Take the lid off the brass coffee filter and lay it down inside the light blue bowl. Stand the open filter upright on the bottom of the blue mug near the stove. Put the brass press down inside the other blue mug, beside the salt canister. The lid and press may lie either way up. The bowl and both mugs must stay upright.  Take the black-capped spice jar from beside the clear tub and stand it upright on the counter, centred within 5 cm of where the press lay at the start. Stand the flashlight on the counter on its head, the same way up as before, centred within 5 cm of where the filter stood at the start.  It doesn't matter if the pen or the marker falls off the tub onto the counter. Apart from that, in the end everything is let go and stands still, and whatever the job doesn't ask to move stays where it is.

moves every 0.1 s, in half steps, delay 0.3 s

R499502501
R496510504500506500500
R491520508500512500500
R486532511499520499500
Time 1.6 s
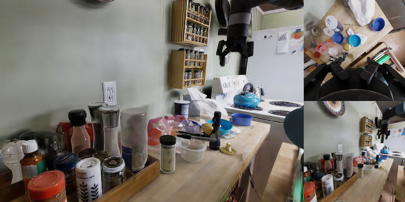C512 R580501423498600501600502505085

R483544514497526500500
R479554515497532500500
R476562515497536500500
R471568514499540499500
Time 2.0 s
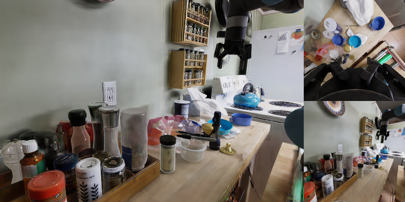C512 R578505426499600502600501494085

R472576511499544499500
R472582508497546500500
R472586505497548500500
R472586502497550500500
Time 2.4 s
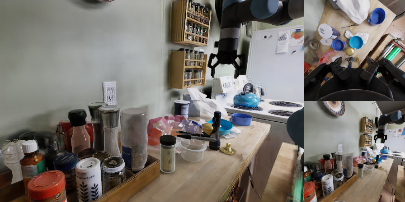C512 R573516429499600502595502469085

R472588497499550499500
R475586491497550500500
R476586487497548500500
R479582484497548500500
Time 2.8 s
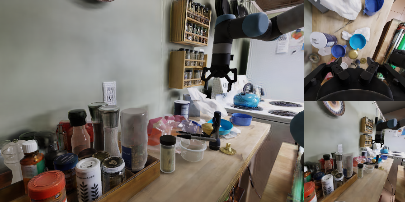C512 R568529430499600501583502444085

R482580481497546497500
R485574479497544497500
R488566479499538499500
R490558479499534499500
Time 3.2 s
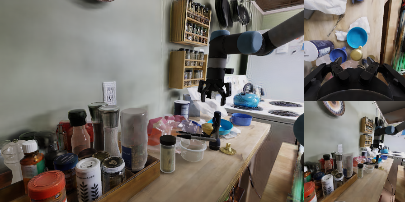C512 R564546428499600501559501419085

R493550479499530499500
R496542482499524499500
R497532486499518499500
R500522489499510499500
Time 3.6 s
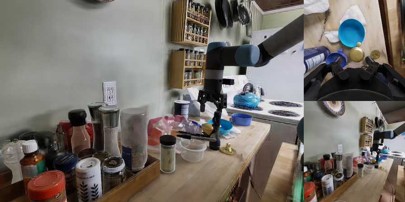C512 R561556425500600501539501408085

R500512492
R503506494
R501504496
R501504496
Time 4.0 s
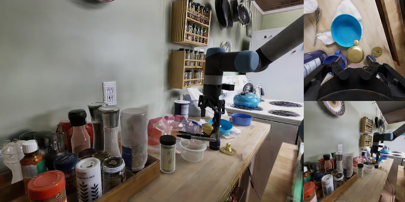C512 R561560424500600501531501405085

R501504496
R503504497
hold
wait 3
R504508501
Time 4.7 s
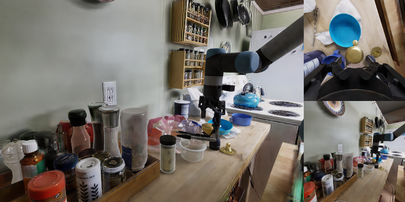C512 R561560423500600500531500405085

R507516504
R506526503
R503532503
R500530500
R500520500
R500510500
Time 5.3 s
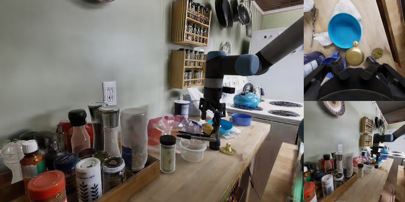C512 R562564423500600500531500405085

R500504500500500500460
R500500500500500500460
R500496500500500500460
R500496500500500500460
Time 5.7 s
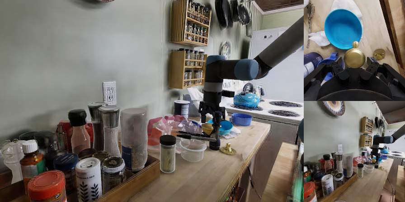C512 R562567423500600500531500405083

R500492500501500501460
R499490501501500501460
R499464501
R499442501
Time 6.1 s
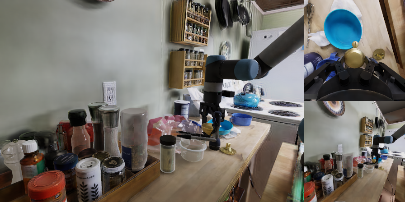C512 R562567423501600500531500405070

R521430522501512501490
R545438540500524500490
R538462536500520500490
R515480516501508501490
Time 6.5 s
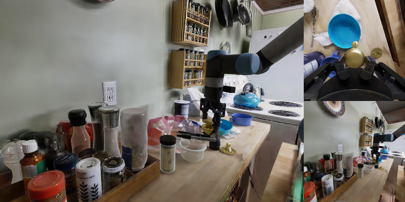C512 R563559424500600500530500405070

R499496501
R499496501
R499496501
hold
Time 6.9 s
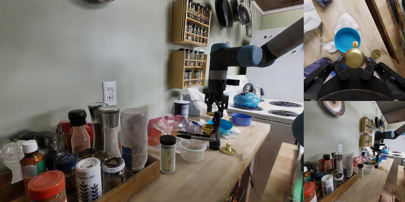C512 R568555428500600500522500402070

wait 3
R514506514500514500490
R545522543500544500490
R575538563500572500490
R573536555500568500490
R541522528499536499490
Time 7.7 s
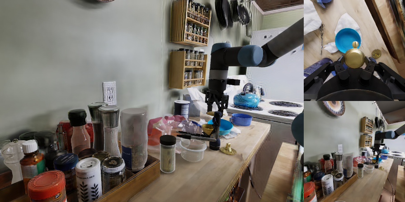C512 R570555431500600500512500401070

R511508506497510500490
R501504499
hold
hold
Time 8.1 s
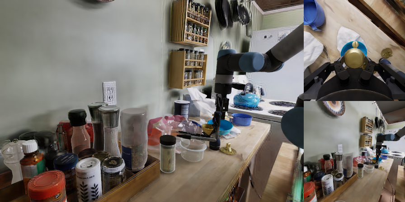C512 R579560438500600500483500401070

hold
R501514499
R503526500
R506532500
R504532501
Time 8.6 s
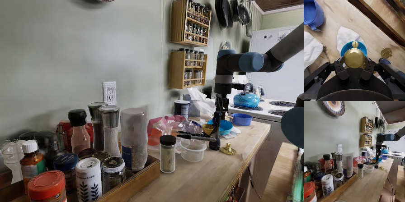C512 R579560438500600500483500402070

R503534500
R500536500
R501534499
R501524499
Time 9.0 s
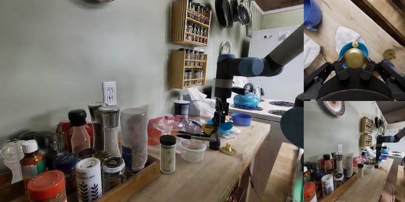C512 R580565438500600500483500402070

R500514497
R500508497
R501506499500500500514
R501504499500500500508
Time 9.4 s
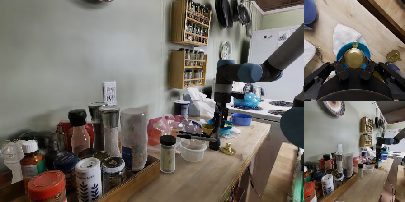C512 R580570438500600500483500402070

R500500500500500500508
hold
R500482500
R500462500
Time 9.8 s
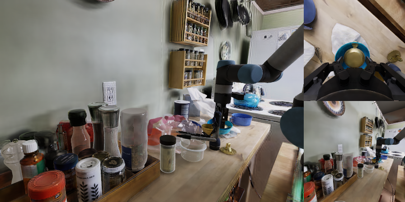C512 R580571438500600500483500402077

R500432500
R499416501
R476418484501488499507
R452432465501476499507
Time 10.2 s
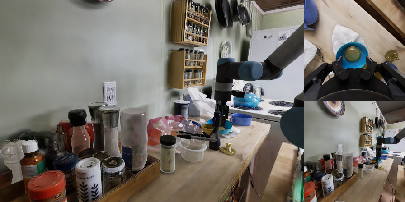C512 R580565438500600499483499402078

R459462470503480500507
R482482487501492501500
hold
hold
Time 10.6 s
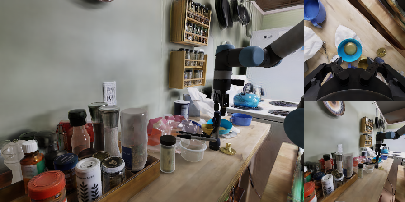C512 R575554434501600500491500400084

hold
hold
hold
hold
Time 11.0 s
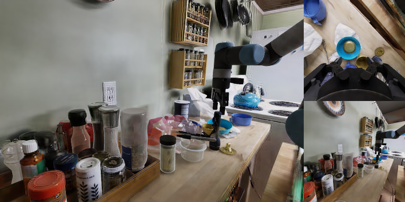C512 R574553433500600500493500400085

R483510491500486500500
R448532464500456500500
R420552438500428500500
R428550437500432500500
R462530464500464500500
R490512487499490499500
R503504497
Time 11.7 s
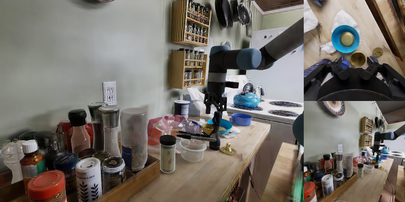C512 R565558426500600500521500402085

R503504497
hold
hold
hold
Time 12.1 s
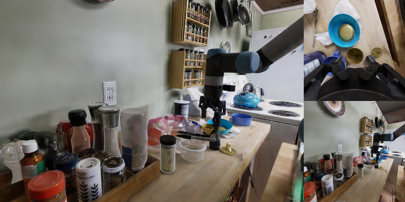C512 R562560424500600500531500405085

hold
R500514500
R500524500
R499534499
R500532497
R501526499
R500516500
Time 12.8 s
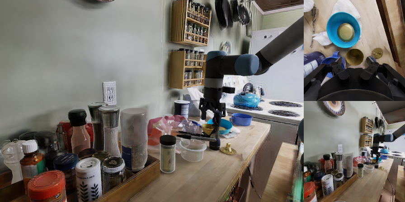C512 R562564423500600500531500405085

R500510500
R500506500500500500460
R500502500500500500460
R500498500500500500460
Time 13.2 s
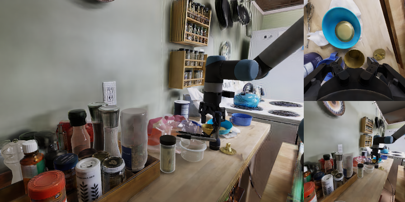C512 R562568423500600500531500405085

R500496500500500500460
R500494500500500500460
R501490501500500500460
R500476503501500501460
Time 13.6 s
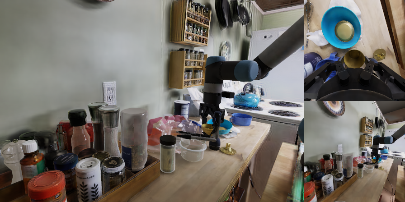C512 R562568423500600500532500405066

R500462503
R497430503
R497404503
R518408519
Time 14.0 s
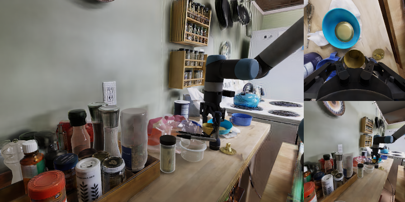C512 R562566423500600500532500405066

R539432535
R556448546
R556448546
R535466530
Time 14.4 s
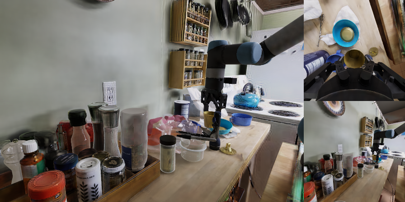C512 R565551425500600500532500405066

R513484513
R499496501
R499496501
R499496501
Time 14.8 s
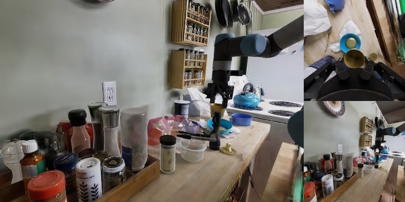C512 R572545431500600500532500405066

R499496501
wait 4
R508500514
R532504547
R569510594
R608516632
R646522648
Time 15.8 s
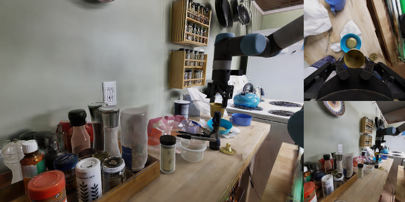C512 R574544434500600500532500405066

R674526646
R689528629
R684526603
R657522571
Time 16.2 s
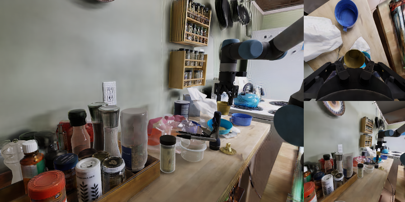C512 R594547456500600500531500405066

R605516540
R548510518
R511504506
hold
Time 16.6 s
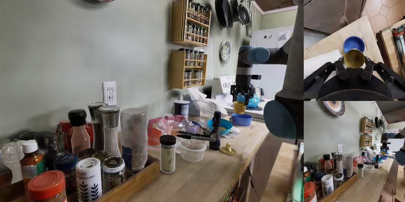C512 R627551474500600500531500405066

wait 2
R501510504
R503516509
R503526506
R501532501
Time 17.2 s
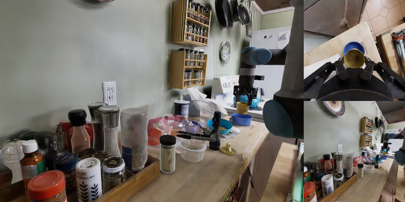C512 R628552475500600500531500405066

R501536499
R501536499
R500536497
R500536497
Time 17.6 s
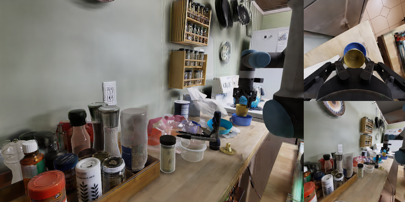C512 R629556476500600501531501405066

R500538497
R500536497
R500528497
R500518497
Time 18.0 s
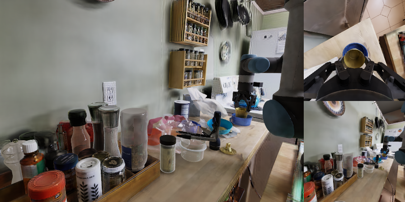C512 R629562476500600501532501405066

R499510496497500500516
R500506494497500500516
R500502497499500499516
R500502497500500500511
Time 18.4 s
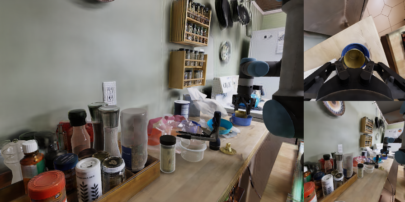C512 R629566476500600501532501405066

R500470497
R500438497
R481424480500494500470
R460434458500488500470
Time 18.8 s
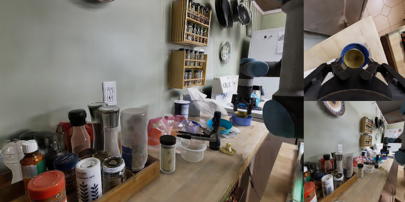C512 R629565475500600500531500405082

R465462464501490499472
R485484484501496499487
hold
hold
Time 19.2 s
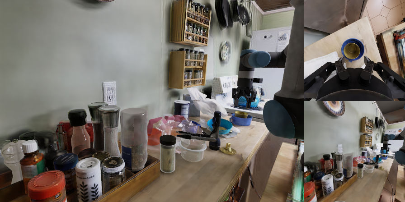C512 R624553470500600500536500407052

hold
R489498494500498500500
R461492485500492500500
R420484469500482500500
R381476449500474500500
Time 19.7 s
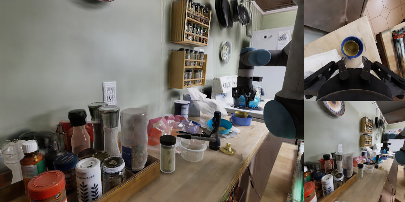C512 R624553470500600500536500407052

R354468424500468500500
R339464400500464500500
R335462376500460500500
R343462355500458500500
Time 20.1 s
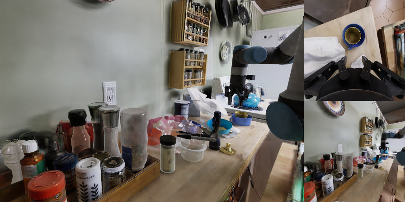C512 R604549462500600500549500413052

R358462339500456500500
R380464333500458500500
R404468334500460500500
R429474346500464500500
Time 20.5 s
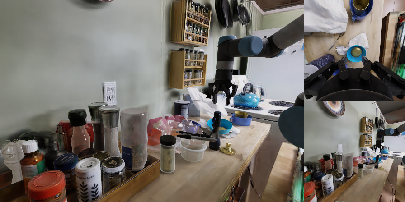C512 R578543441500600500568500427052

R451478366500470500500
R471484398500476500500
R486490436500486500500
R495496472500494500500
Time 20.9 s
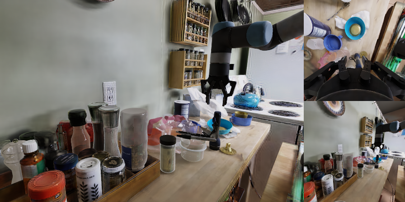C512 R560537408500600500585500448052

R499498493
hold
hold
hold
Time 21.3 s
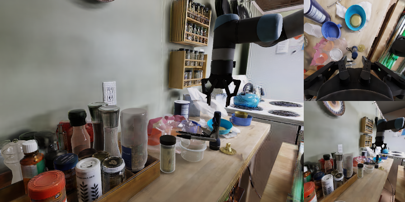C512 R558536400500600500588500453052

R501512501
R503524503
R503526503
R501526501
R500528500
R500534500
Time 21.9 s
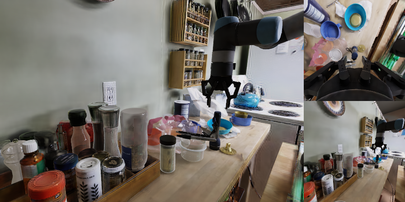C512 R559539401500600500588500453052

R501534501
R501534501
R500528500
R500520500
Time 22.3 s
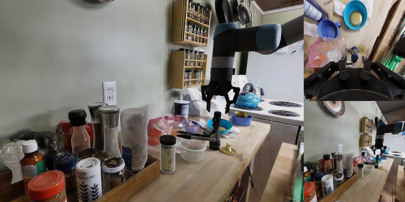C512 R559544401500600500588500453052

R500514500
R501508501500500500460
R500502500500500500460
R500498500500500500460
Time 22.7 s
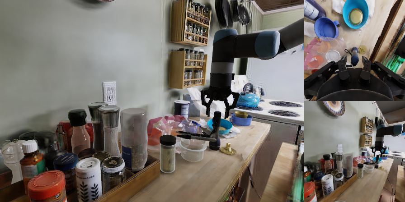C512 R559548401500600500588500453052

R500496500500500500465
R501494501500500500475
R500492503500500500475
R500486503500500500475
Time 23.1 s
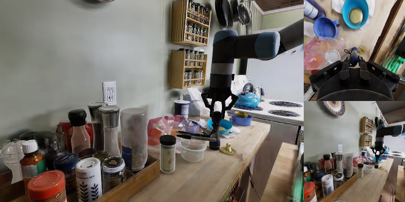C512 R559548401500600500588500453025

R499484501
R504470527501506501490
R510458554501510501490
R514448572501514501490
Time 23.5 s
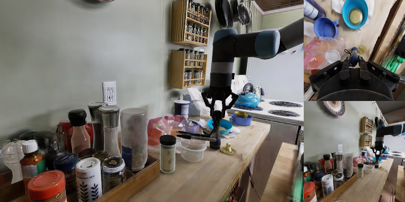C512 R559547400500600499588499453025

R513450571500514500490
R508468545500508500490
R504486521
hold
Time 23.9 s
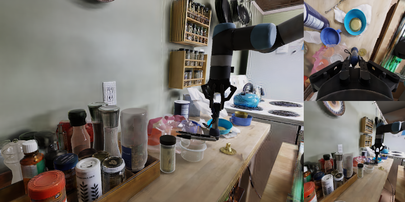C512 R561539411500600500585500447025

hold
hold
R501508510
R503516517
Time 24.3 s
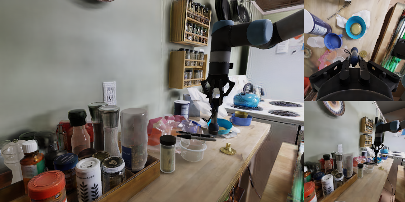C512 R561537413500600500584500446025

R505524523
R505524523
R507526521
R505526520
R505528520
